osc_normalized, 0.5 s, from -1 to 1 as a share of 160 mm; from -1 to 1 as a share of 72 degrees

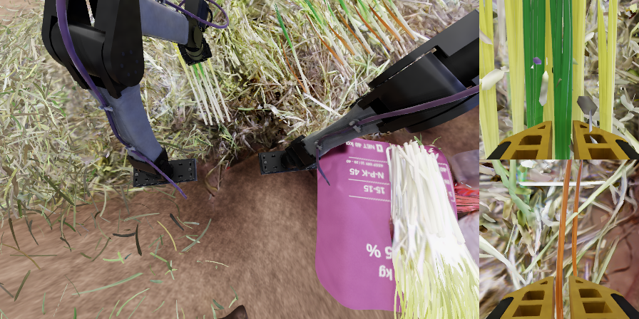R 157 -539 111, 19 -47 -86, -93 -37 -1, 7. L 449 84 120, 55 8 -83, 24 -97 6, 12. Camera -83 -2 655, 19 -7 -98, -10 -99 5

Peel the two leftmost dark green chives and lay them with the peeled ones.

[-0.015, -0.045, -0.315, -0.003, 0.004, -0.003, 0.97, 0.002, 0.005, -0.048, 0.000, 0.001, 0.003, 0.83]
